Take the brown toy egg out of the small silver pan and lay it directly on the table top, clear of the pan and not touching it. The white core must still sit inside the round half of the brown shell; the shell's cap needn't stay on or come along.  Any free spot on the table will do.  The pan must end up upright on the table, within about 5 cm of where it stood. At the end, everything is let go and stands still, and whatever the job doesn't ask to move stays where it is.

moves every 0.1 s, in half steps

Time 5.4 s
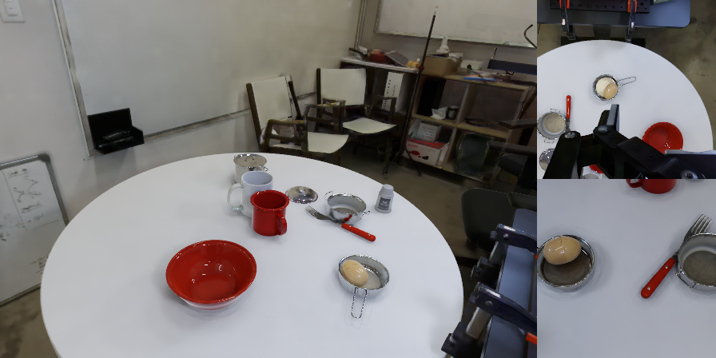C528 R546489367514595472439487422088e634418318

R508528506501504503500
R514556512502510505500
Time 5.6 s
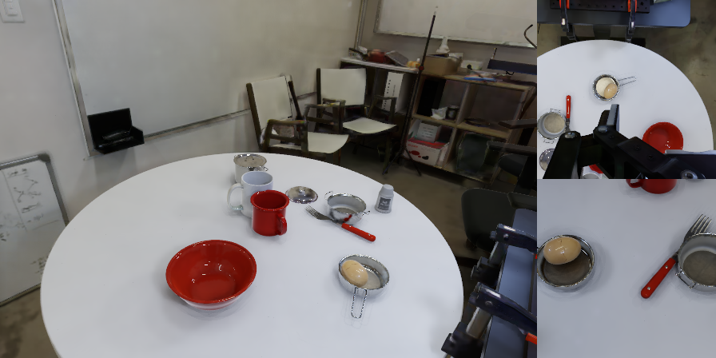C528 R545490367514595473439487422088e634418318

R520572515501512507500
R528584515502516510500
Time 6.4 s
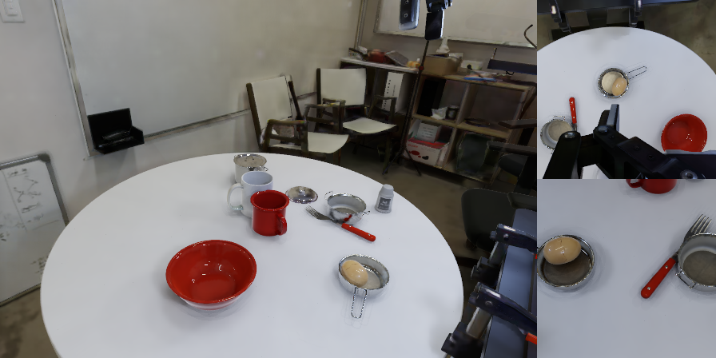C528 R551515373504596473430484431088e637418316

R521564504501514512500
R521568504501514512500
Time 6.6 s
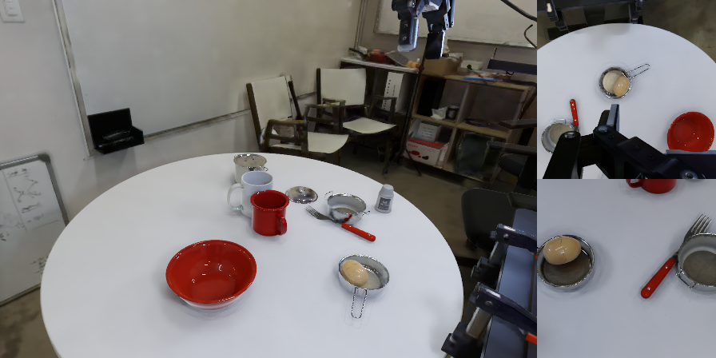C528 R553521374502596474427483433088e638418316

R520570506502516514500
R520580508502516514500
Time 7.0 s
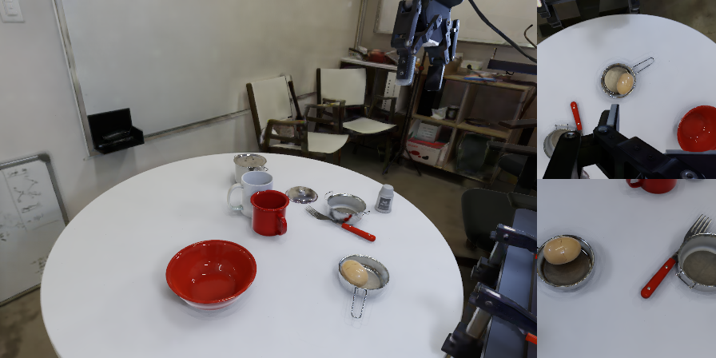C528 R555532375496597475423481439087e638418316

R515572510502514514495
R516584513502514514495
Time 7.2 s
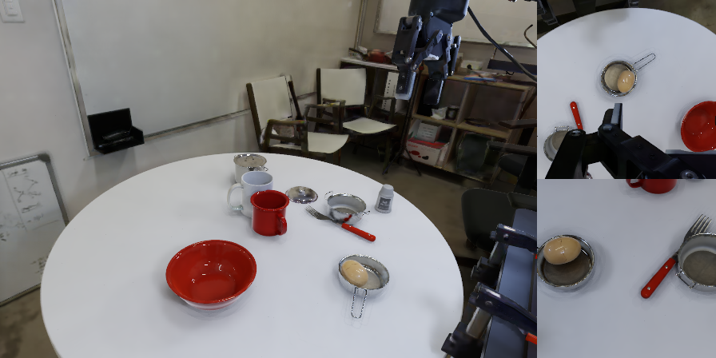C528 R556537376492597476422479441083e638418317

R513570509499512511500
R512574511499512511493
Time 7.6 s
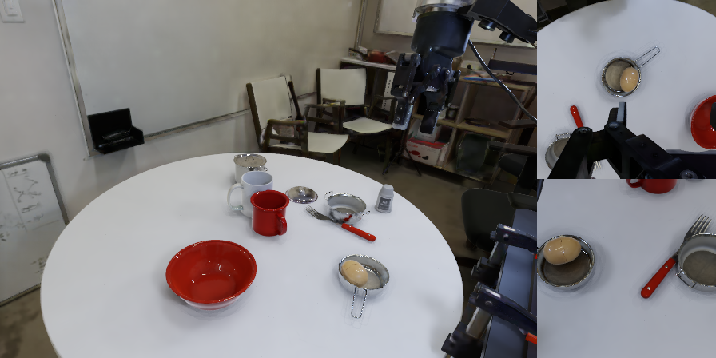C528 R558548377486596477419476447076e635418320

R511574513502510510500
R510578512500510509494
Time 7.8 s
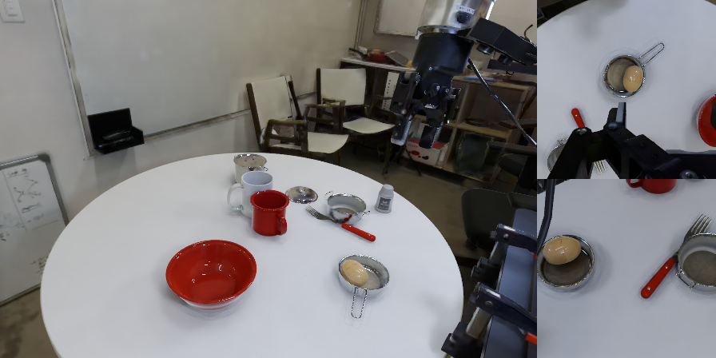C528 R559554378483596478417474450076e632418323

R505580512502512510494
R503590513502514510494
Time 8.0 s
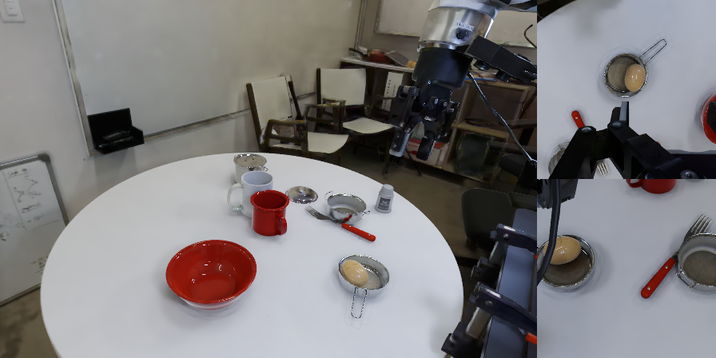C528 R559560378480596479416472453071e629418325

R504576509503510508500
R502582510503510508495
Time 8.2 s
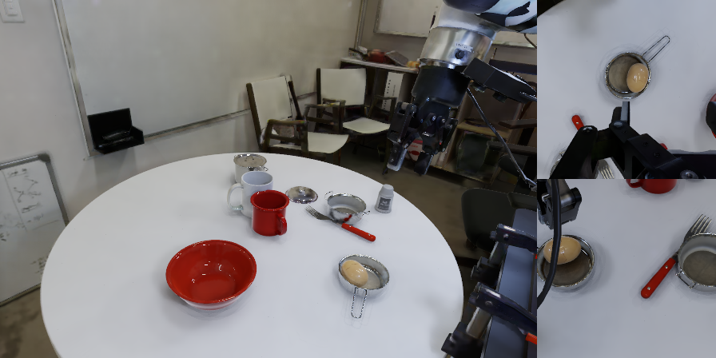C528 R560564378478595480416471455070e625419328

R499586511503512508495
R498596513504514509495
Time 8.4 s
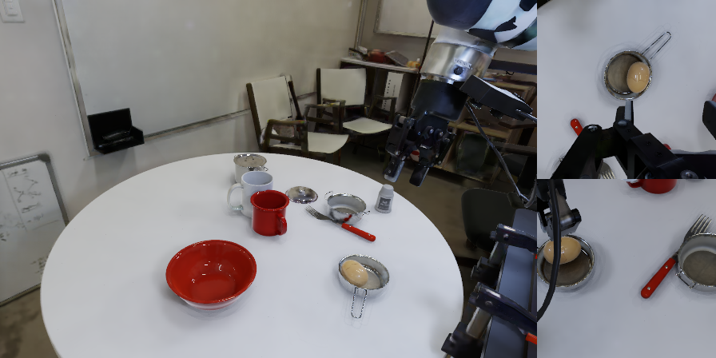C528 R559571378474595481415468459065e619420332

R502580514504510505500
R496584516504510505500
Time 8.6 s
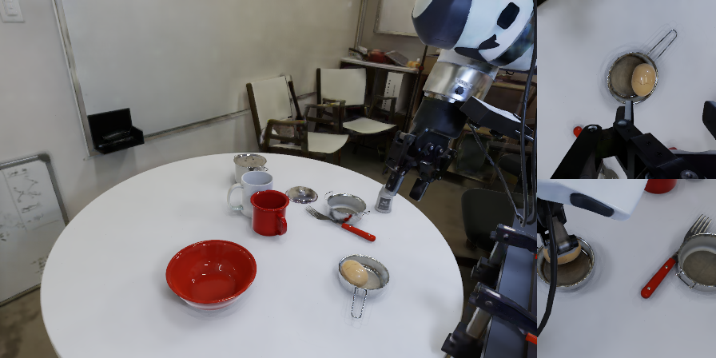C528 R561577378472594482414467462064e613422336

R486586518504510505500
R480590517505510507500
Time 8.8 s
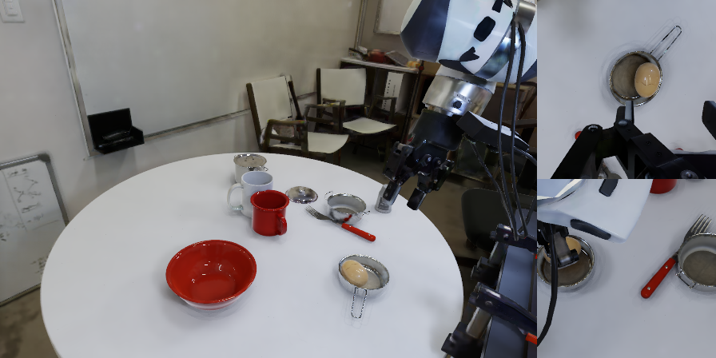C528 R560582378469594483413465465064e607424339

R482584518504508505500
R483576516504506505500
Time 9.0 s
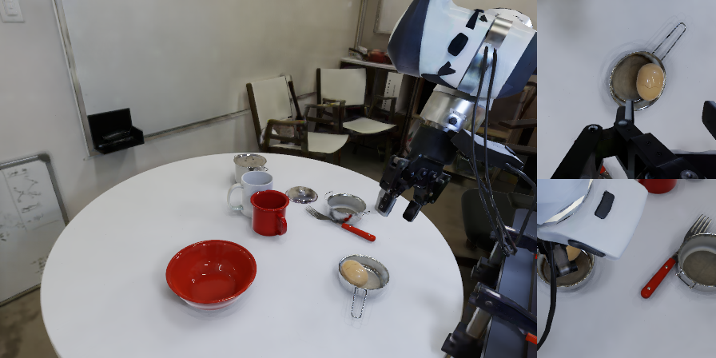C528 R559588378468593484413464467064e601427343

R482564518504506502500
R482554518505504503500
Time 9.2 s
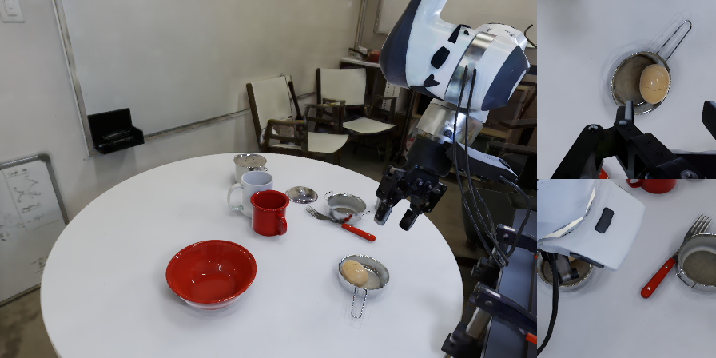C528 R559593378467593485412464468064e597430345

R483544516504504502500
R484536514
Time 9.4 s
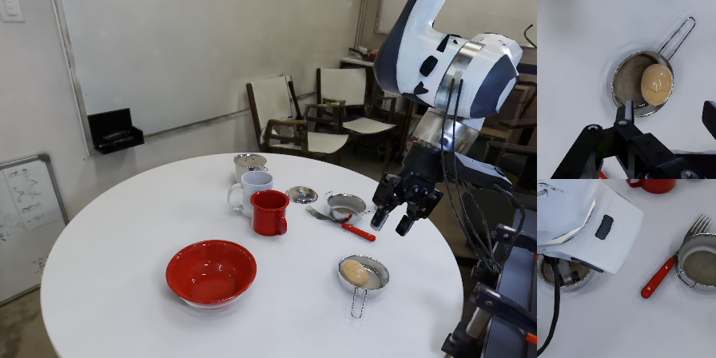C528 R558595378466593485412463469064e595432347

R486530513
R486526513505502503500
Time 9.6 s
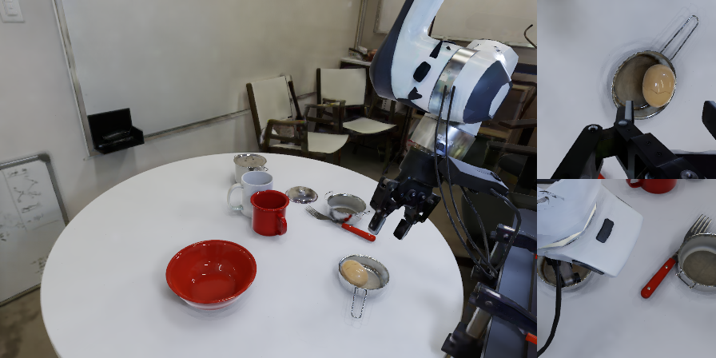C528 R557597378466593485412463469064e593433348

R487524511505502503500
R489524512
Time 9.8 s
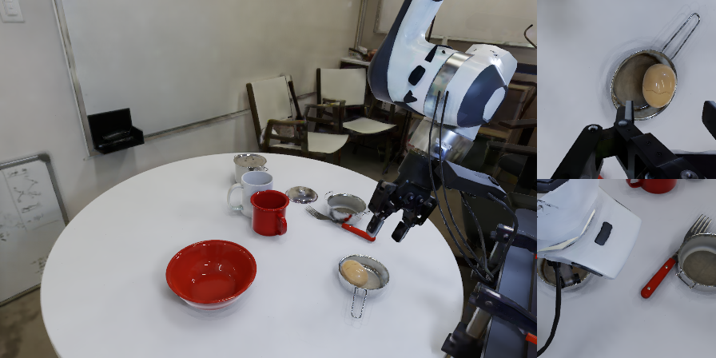C528 R557599378466593486412463470064e591435349

R490522511504502502500
R492516512
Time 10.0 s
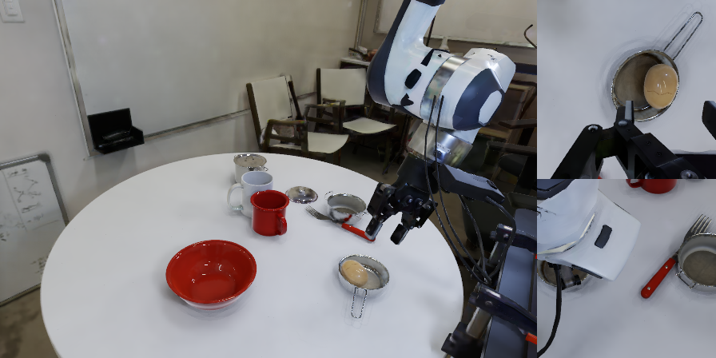C528 R556600378466593487412463470064e590436350

R493510510
R493506510
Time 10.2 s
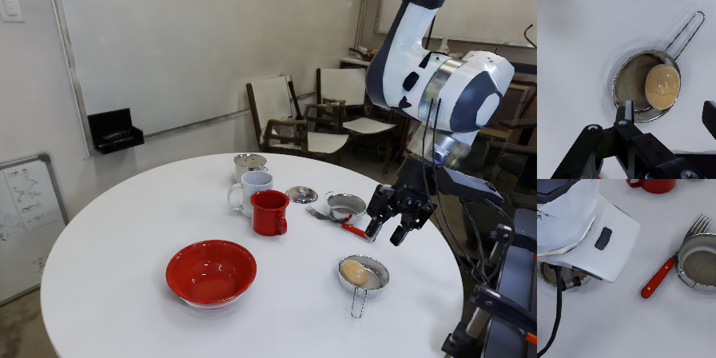C528 R556601378466593487412463470064e589436350

R493502510
R493500510
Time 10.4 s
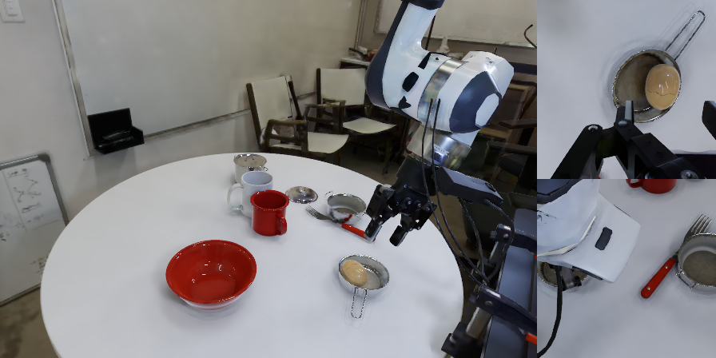C528 R556601378466593487412463470064e589437350

R493500510
R495502509
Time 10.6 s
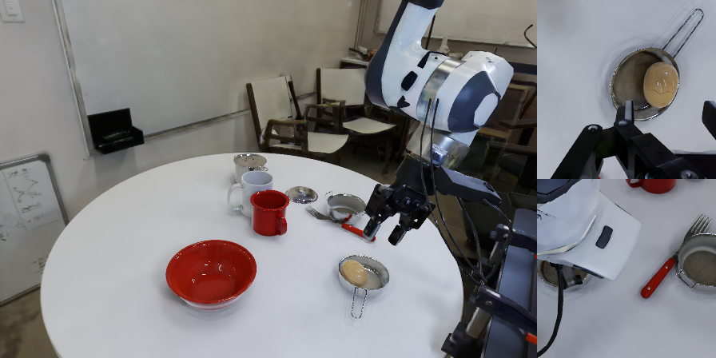C528 R556601379465593487412463470064e589437350

R499502506
R502502505
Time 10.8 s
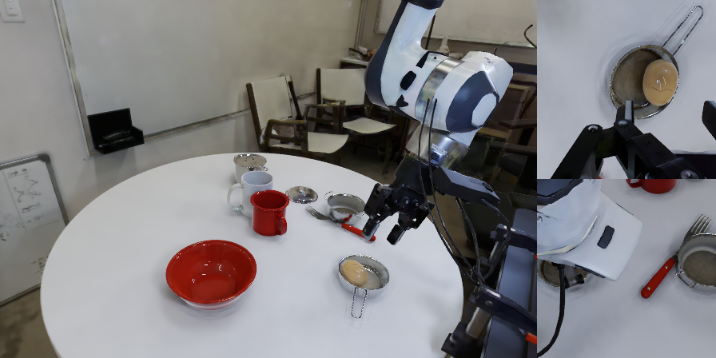C528 R555601379464593488412462470064e589437351

hold
hold
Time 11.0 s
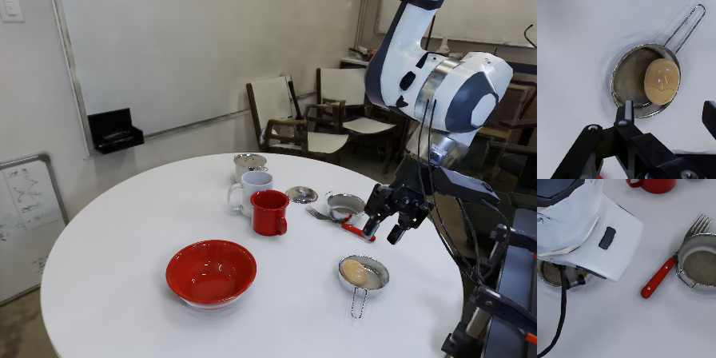C528 R555601380465593488412463470064e589437351

hold
hold
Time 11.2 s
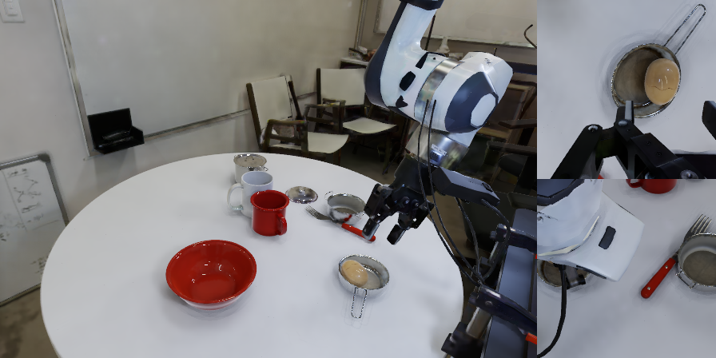C528 R555601380465593488412463470064e589437351

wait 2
R488526494500502500500
R474552489500504500500
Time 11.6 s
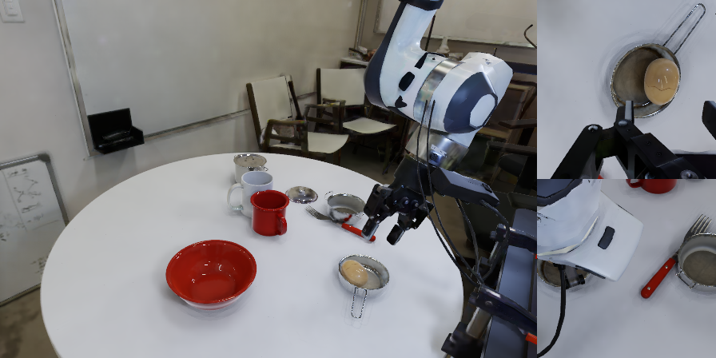C528 R555602379464593489412462471064e588438352

R464578486
R463596485498502499500
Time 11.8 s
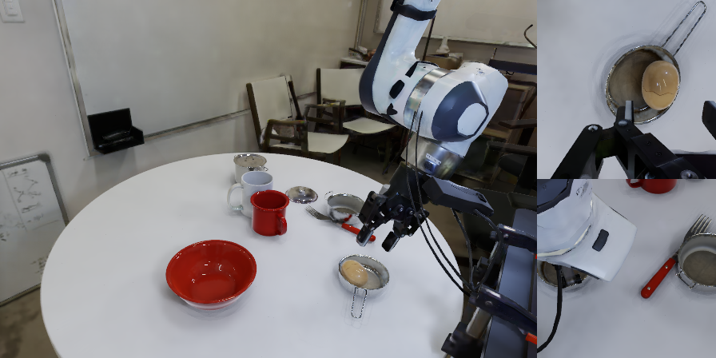C528 R553606378464593489412462472064e585441353

R465592489
R471582492
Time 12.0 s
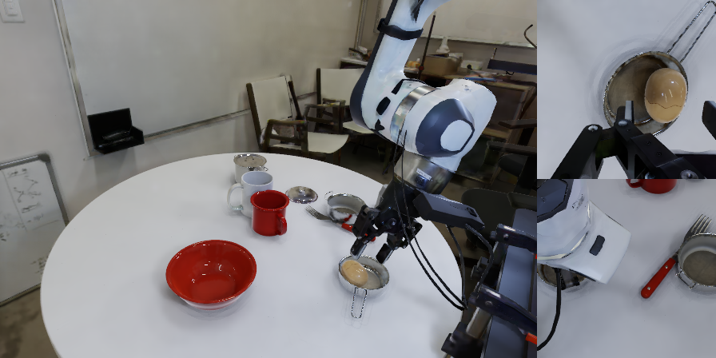C528 R551613377465593489411463473064e580446355

R475560496
R478542500
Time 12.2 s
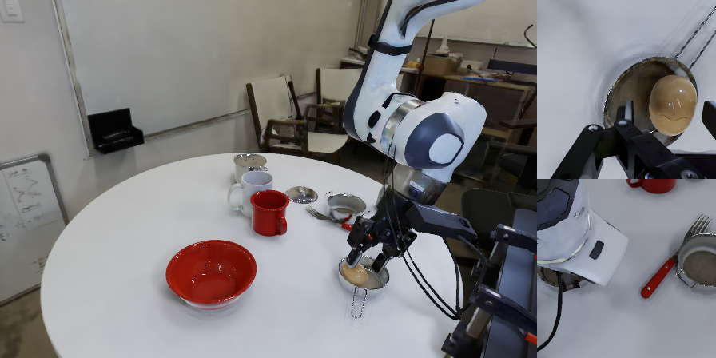C528 R550618377466593489411464473064e577450356

R481526502
R484518501
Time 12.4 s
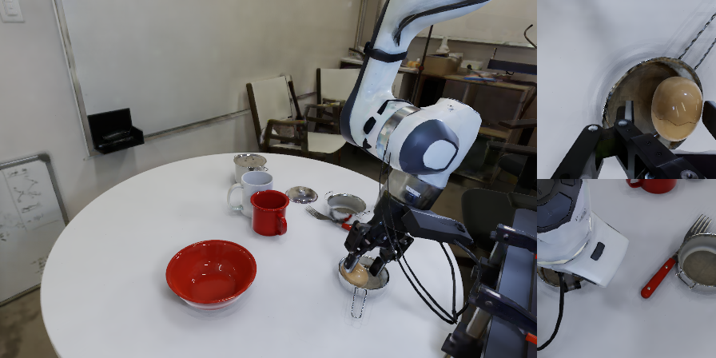C528 R549620377466593489411464473064e575453357

R487510500
R489504499
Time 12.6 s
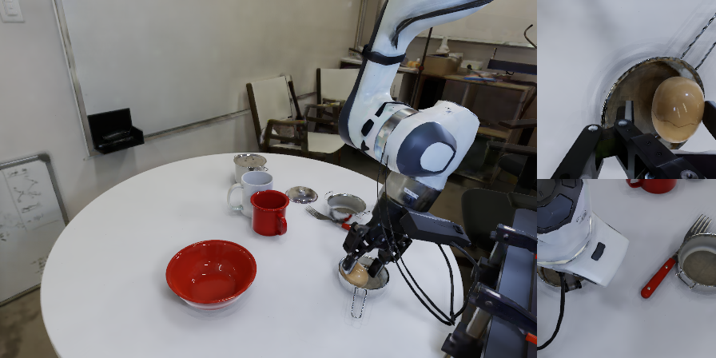C528 R548620377466593489411464473064e575453357

R491502500
R492500498
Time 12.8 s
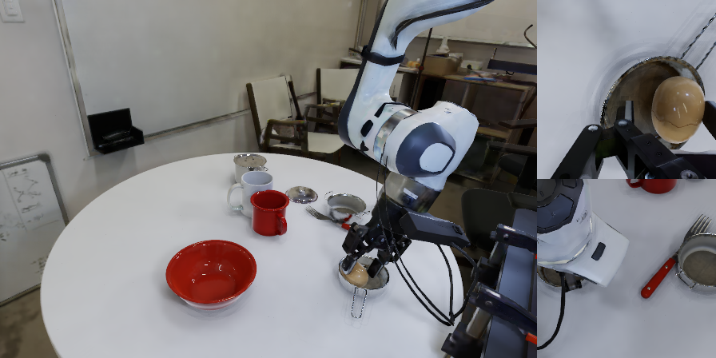C528 R548621377466593489411464473064e575454357

R492500498
R492500498
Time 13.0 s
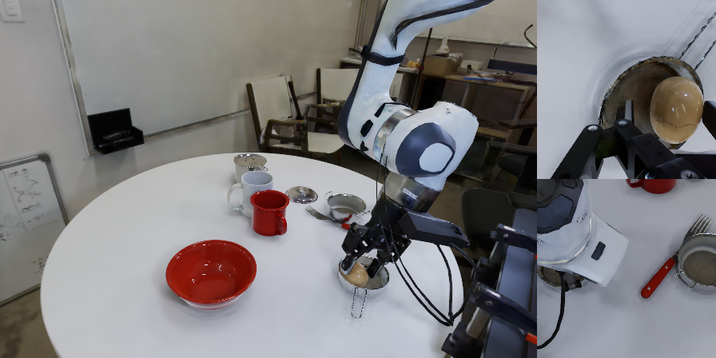C528 R548621377465593489411463473064e575454357

R496500500501500503460
R499500502502500501460
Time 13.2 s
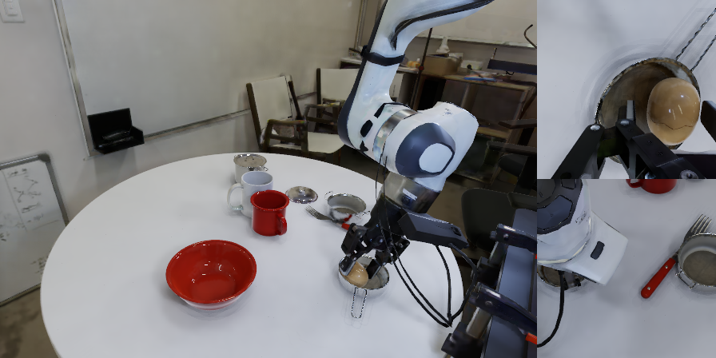C528 R547621376464593489411463472057e574454357

R501500503500500500460
R502500501500500500460
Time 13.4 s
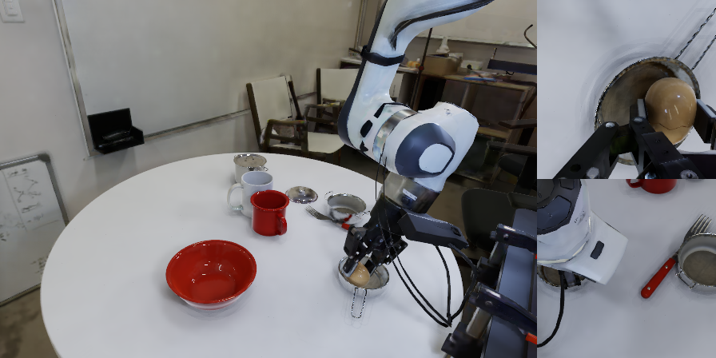C528 R547621377464593489412463472044e574454356

R502500501500500500460
R502500501500500500460
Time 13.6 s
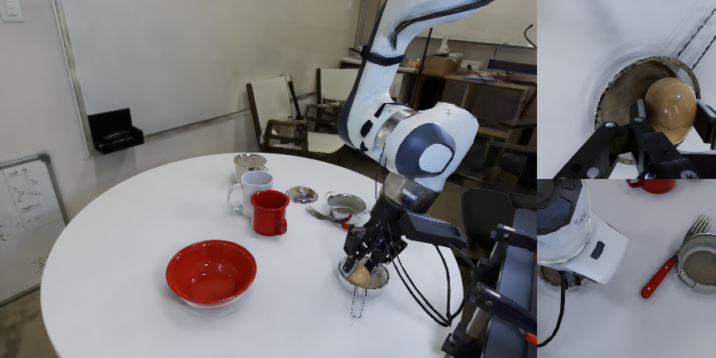C528 R547621377464593489412462472044e574454356

R502500501500500500460
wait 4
R504488500
R507476499
R511452501
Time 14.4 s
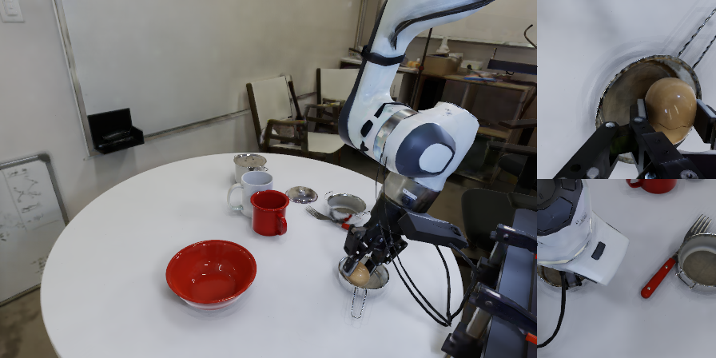C528 R547620377464593489412462472044e574453356

R511426501
R512414499
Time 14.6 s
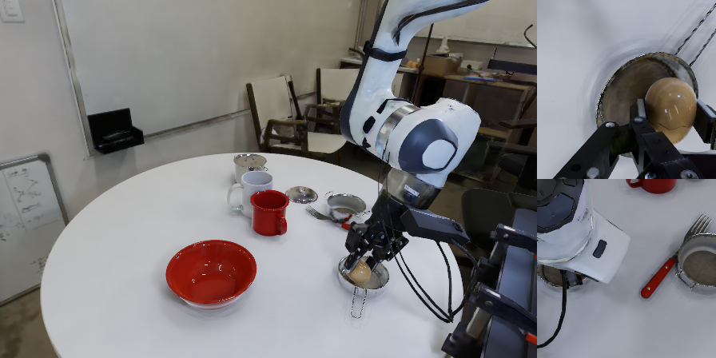C528 R547618377464593489412462471044e576451355

R510408498
R511426497
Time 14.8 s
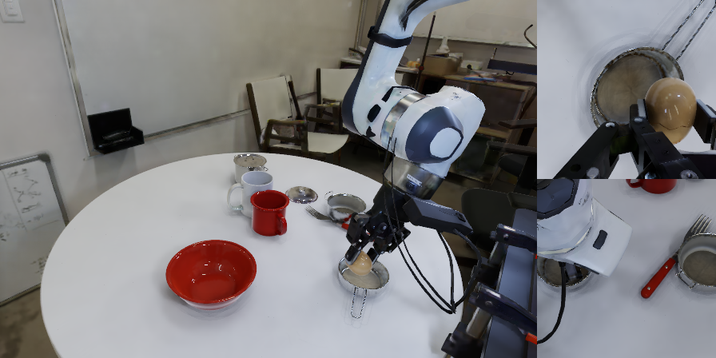C528 R547613378463592489412462471044e578447354

R512448495
R512466495
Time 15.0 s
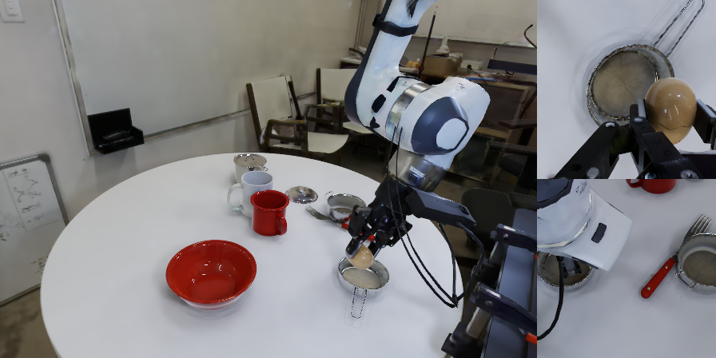C528 R547610378463592489412461471044e580445353

R512478495
R511484497
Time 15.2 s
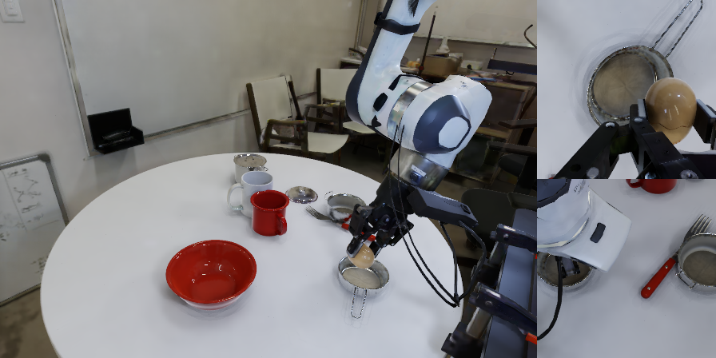C528 R548610378463592489412461471044e580444352

R511484497
R506484496
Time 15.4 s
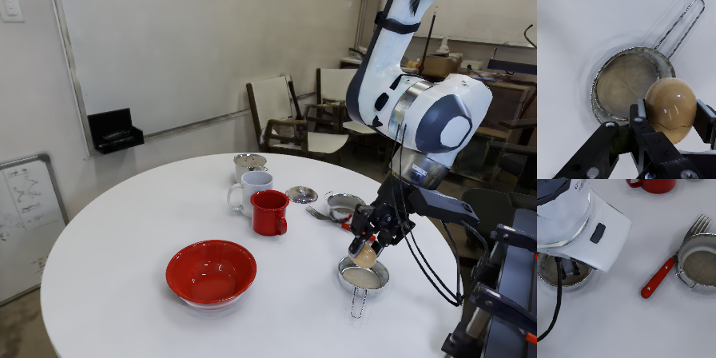C528 R549609377464593489412462472044e581444352

R502486496
R499490497
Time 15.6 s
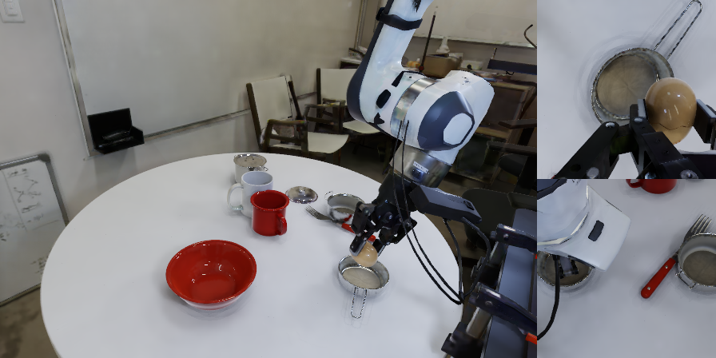C528 R549608377464593489412463472044e582443352

R500494500
hold
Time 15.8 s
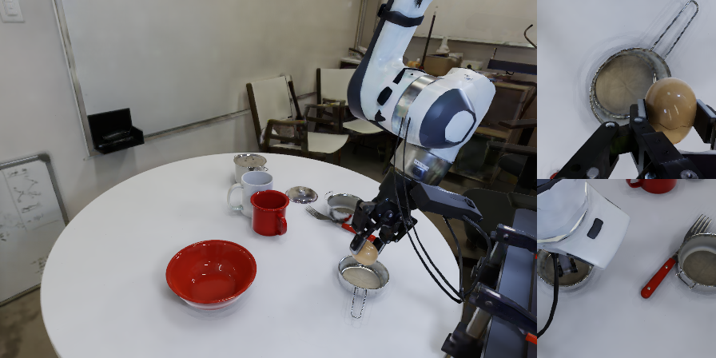C528 R549607377464593489412462472044e583442352

hold
R500506500
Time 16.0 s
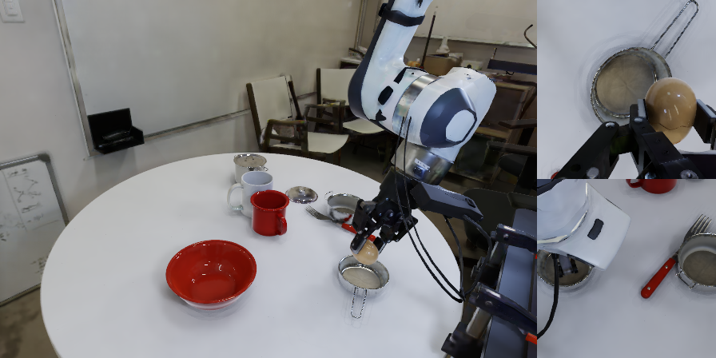C528 R549607377464593489412462472044e583442352

R498506499
R498506499
R498506499
R500506500
R500504500
R500504500
R470500509
R442496517
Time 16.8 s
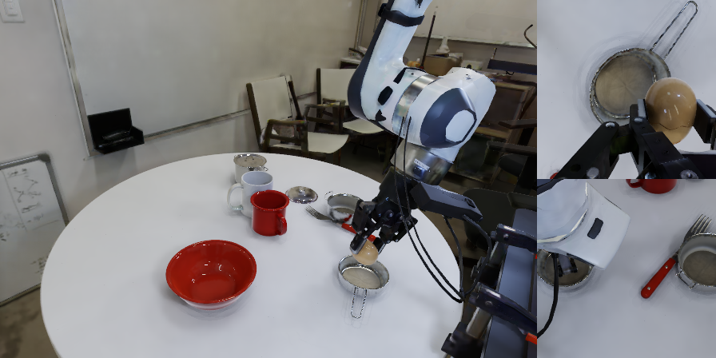C528 R548607377464593489412462472044e583442352

R431494521
R417496527
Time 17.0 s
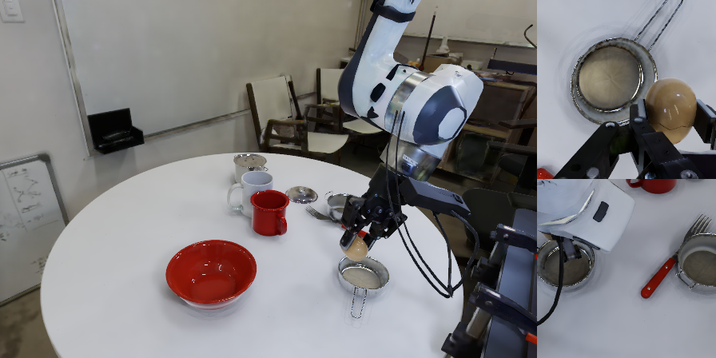C528 R542605379463592488412461472044e582442351

R412502531
R405506532
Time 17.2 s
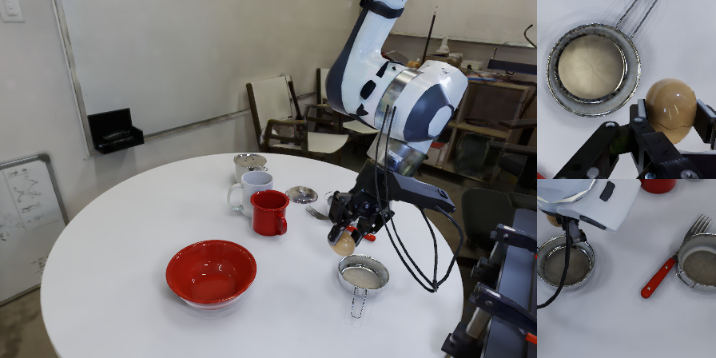C528 R536605380463592488412461472044e581443351

R425510527
R428528526
